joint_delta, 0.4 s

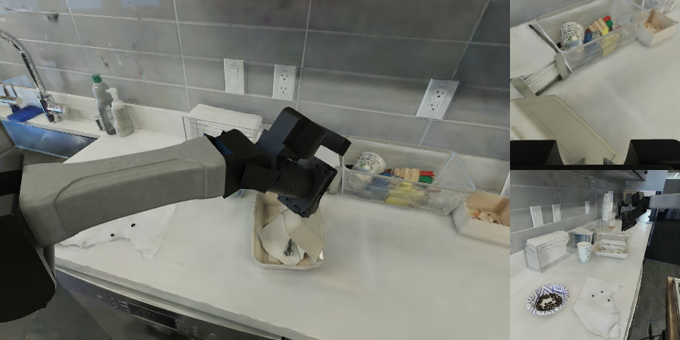R joints -41 123 116 -32 -6 -5, 446 -364 177, 66 -42 -62, -54 -84 0, 20. Camera 53 -374 564, 75 24 -62, 32 -95 2

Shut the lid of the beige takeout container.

R527482429503516506499
